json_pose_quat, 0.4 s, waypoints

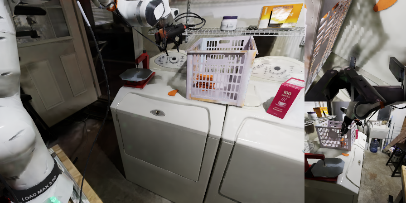R 753 36 244, 48 2 -88, -61 72 -32, 59. Camera 44 -455 449, 62 58 -52, 67 -75 -4
{"arm": {"position": [0.753, 0.036, 0.244], "rotation": [0.232, -0.363, 0.898, -0.082], "gripper": 0.059}}

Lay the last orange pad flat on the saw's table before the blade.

{"arm": {"position": [0.714, 0.012, 0.063], "rotation": [0.274, -0.119, 0.954, 0.025]}}
